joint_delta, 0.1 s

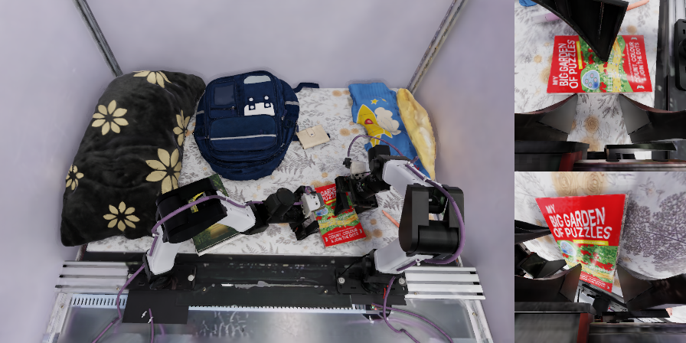R joints -3 88 47 -47 -24 -14, 213 -258 29, 6 40 -92, 20 -90 -38, 75. L joints -64 115 50 39 11 3, 191 -149 19, 22 -87 -43, -97 -24 0, 85. Camera -186 4 946, 51 2 -86, 2 -100 -2

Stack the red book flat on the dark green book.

R516476503481457520499 L498493506470501503495
